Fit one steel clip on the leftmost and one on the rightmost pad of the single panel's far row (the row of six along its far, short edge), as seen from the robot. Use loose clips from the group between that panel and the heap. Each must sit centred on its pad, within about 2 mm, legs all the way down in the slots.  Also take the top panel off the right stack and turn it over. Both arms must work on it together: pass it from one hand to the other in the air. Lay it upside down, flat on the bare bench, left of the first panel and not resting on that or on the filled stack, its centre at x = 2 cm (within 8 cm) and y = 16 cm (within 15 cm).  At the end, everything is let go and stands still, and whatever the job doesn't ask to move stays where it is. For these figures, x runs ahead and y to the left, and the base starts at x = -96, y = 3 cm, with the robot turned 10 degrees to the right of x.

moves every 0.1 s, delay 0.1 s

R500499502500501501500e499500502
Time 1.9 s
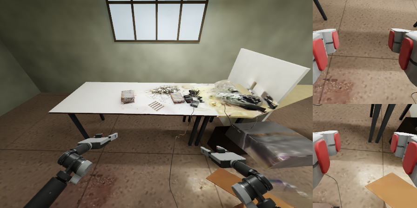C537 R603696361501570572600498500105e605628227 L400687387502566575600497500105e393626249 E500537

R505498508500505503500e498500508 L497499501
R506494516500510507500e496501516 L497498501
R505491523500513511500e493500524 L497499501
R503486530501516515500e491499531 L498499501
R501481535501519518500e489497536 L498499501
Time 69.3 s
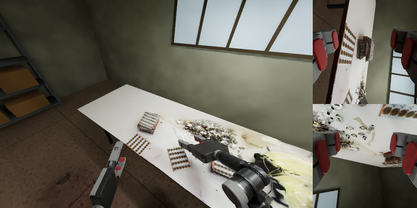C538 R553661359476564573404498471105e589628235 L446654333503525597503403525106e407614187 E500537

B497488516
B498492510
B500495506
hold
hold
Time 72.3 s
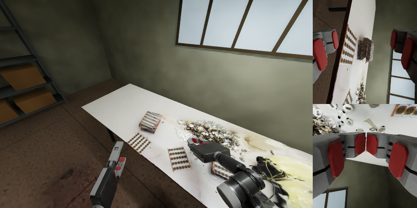C537 R563665358489564576401498487009e588629229 L447655332504525597503403525106e407616186 E500537

R524510498504514498500e496498481
R517508495505512498500e496497480
R508504494506510498500e496497480
R498502493507506499500e496496480
R489502492507503500500e497496480
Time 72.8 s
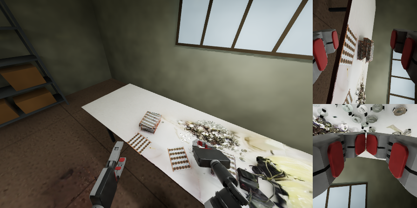C537 R573668357509556582401500511009e586628219 L447655332504525597503403525106e407616186 E500537

R482503490506501500500e497496483
R478502490505499500500e497496486
R477502491504498501500e497496488
R480502492502498501500e497497491
R488502494e498498495
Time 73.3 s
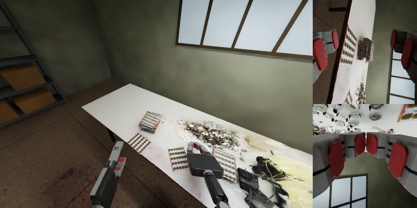C537 R563669353509547588401497511009e585626211 L447655332504525597503403525106e407616186 E500537

R496501498e500499498
hold
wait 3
R498505498
R495511497
R496510498
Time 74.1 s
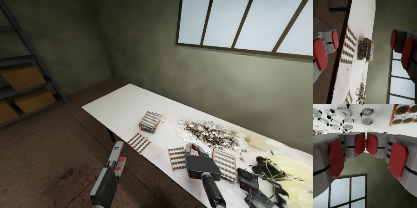C537 R560671351508547588401496511009e584626211 L447655332504525597503403525106e407616186 E500537

R499505499e508502503
R500502500e509503504
R500502500
R500503500
R500503500
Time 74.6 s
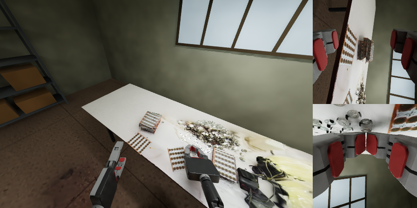C537 R560674351508548588401497511009e587627212 L447655332504525597503403525106e407616186 E500537

R500502500
R497501505501495500500
R494501511501490500500
R497500508500492500500
R497500508500492500500
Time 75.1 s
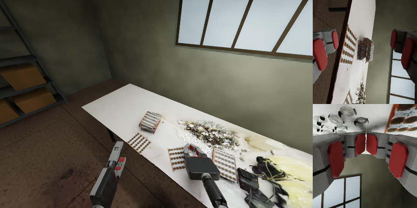C537 R558674353500547588400497502009e593628213 L447655332504525597503403525106e407616186 E500537

R494500511500490500500
R497500509500492500500
R495499507500492500500
R491500507500490500500
R494500505500493500500
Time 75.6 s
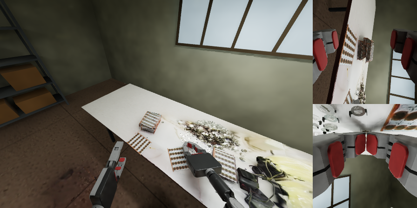C538 R555674359486547587401496486009e604629220 L448655334504525597503403525106e408616188 E500537

R495500505500493499500
R491499508500490500500
R494500506500493500500
R494500504500493499500
R489500505500489500500
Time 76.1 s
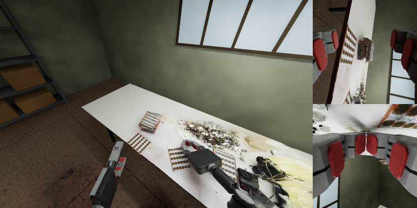C538 R552674363474547584404497472009e615628227 L448655334504525597503403525106e408616188 E500537

R494500504500493500500
R494500504501493499500
R489500505501490500500
R495500504500493500500
R494500502500493499500
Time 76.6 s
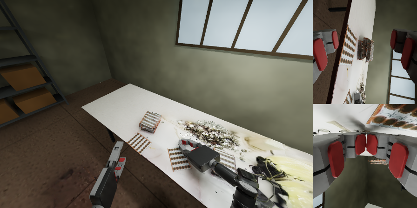C538 R546674365460546579410496457009e625625235 L448655334504525597503403525106e408616188 E500537

R488499502500490499500
R493500502500493499500
R494500503500493500500
R489501502500490500500
R494501503500493499500
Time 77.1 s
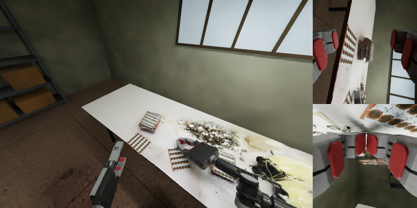C538 R540674365447546571419496442009e633620245 L448655334504525597503403525106e408616188 E500537

R494500502500494499500
R491499500500492500500
R491500500500492500500
R495500501501495500500
R495500501500495499500
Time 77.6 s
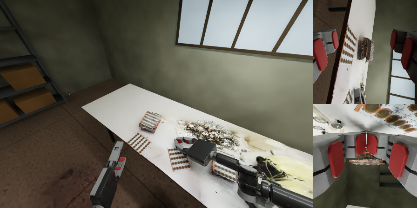C538 R536674365439546565426496433009e637615253 L448655334504525597503403525106e408616188 E500537

R493500500500494500500
R494500500500494500500
R495501500500495499500
R496500501500495499500
R497500501
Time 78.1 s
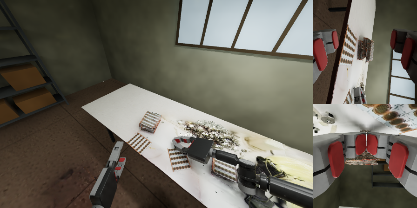C538 R532674365433546558433497426009e639611259 L448655334504525597503403525106e408616188 E500537

R500496501
R500491500
R501488500
R501487501
R501492501
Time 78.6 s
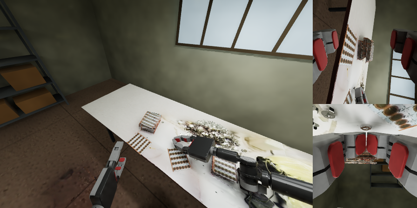C538 R533672365433547557434497425009e641608262 L448655334504525597503403525106e408616188 E500537

R500498500
hold
hold
R500501501505504505533
R499503501508507508533
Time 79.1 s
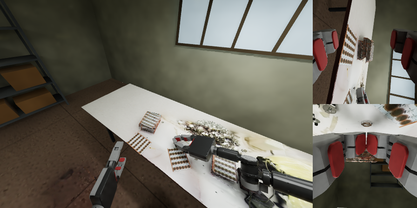C538 R533669366432545559434498425020e640609260 L448655334504525597503403525106e408616188 E500537

R500507497504507507512
R500504499505506507500
R500503501507507507500
R499507499505507507500
R499503500503504505500
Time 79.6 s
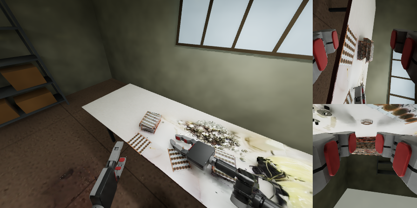C538 R532671366435528571426498433043e622626239 L448655334504525597503403525106e408616188 E500537

R501503500
R500502500
R500502500
R500502500
R500502500
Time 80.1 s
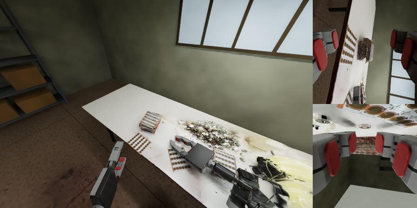C538 R532673366436525573424497435042e615628235 L448655334504525597503403525106e408616188 E500537

R500502500
R500502500
R500502500
R500502500
R500502500
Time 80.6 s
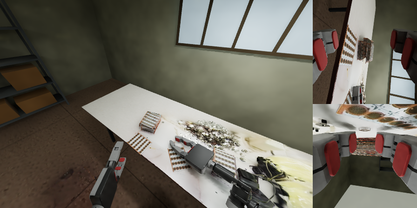C538 R532674365436525573424497435042e615628235 L448655334504525597503403525106e408616188 E500537

R501502500
R501502500
hold
hold
hold
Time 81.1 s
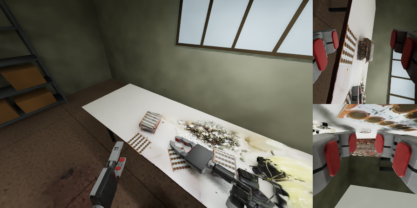C538 R532674366436525573424497435042e614628235 L448655334504525597503403525106e408616188 E500537

hold
R500500500500500500495
R501500500500500500495
R502500499
R503500499
R502500500
R501500500500500500495
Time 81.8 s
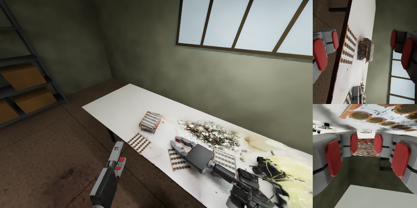C538 R533674366436525573424497435037e614628235 L448655334504525597503403525106e408616188 E500537

R501500500500500500495
hold
hold
hold
hold
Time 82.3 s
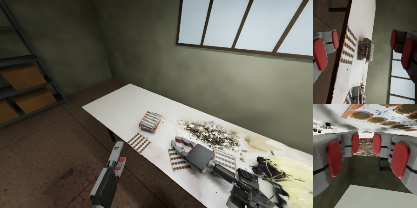C538 R533674366436525573424497435032e615628235 L448655334504525597503403525106e408616188 E500537

hold
hold
hold
hold
hold
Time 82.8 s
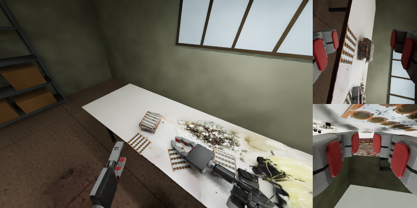C538 R533674366436525573424497435032e615628235 L448655334504525597503403525106e408616188 E500537

hold
hold
hold
hold
hold
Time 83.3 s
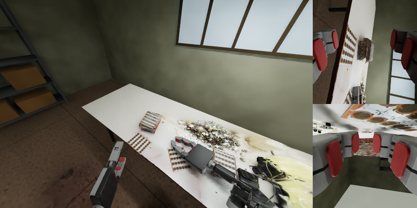C538 R533674366436525573424497435032e615628235 L448655334504525597503403525106e408616188 E500537

hold
hold
hold
hold
hold
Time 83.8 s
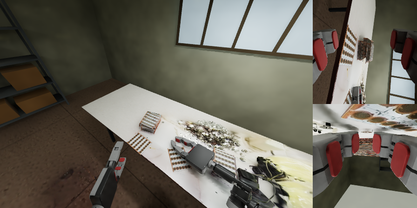C538 R533674366436525573424497435032e615628235 L448655334504525597503403525106e408616188 E500537

R500499499500500500495
R501499498
hold
hold
R500501500
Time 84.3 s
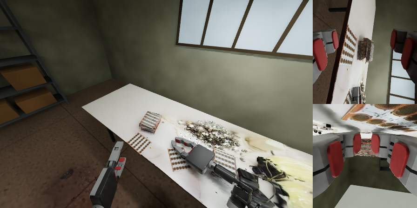C538 R533675365436525573424497435027e615628235 L448655334504525597503403525106e408616188 E500537

R500500500500500500494
R500500500500500500495
hold
hold
hold
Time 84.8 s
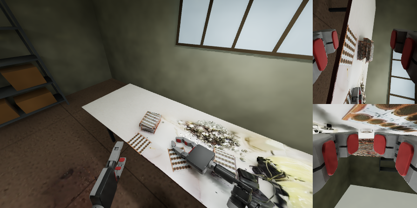C538 R534675365436525573424497435022e615628235 L448655334504525597503403525106e408616188 E500537

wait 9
R500494500
R500488500
R500486500
R500492499
R500498499
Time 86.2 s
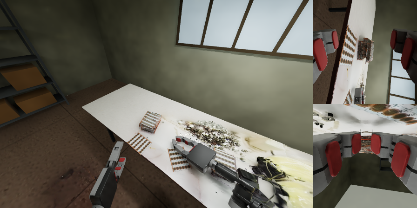C538 R534671365437525573424497435021e617627235 L448655334504525597503403525106e408616188 E500537

hold
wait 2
R492498498500497500500e505498507
R475494490501488500500e514494522
R465494478501479500500e523488538
R473502470500475498500e528482544
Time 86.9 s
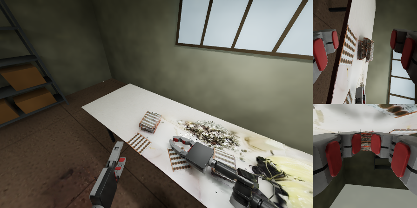C538 R526668361428524565433496426021e621626240 L448655334504525597503403525106e408616188 E500537

R488509471498478496500e525479540
R500510482498487495500e517484526
R503505493499495498500e508493510
R501501499
hold
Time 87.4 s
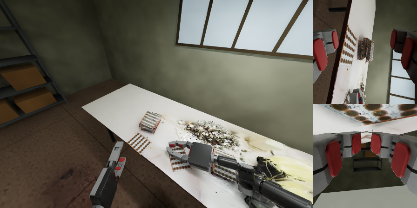C538 R521671351414528543454497411021e630619254 L448655334504525597503403525106e408616188 E500537

hold
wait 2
R500501500
R500502500
R501502500
R500502500
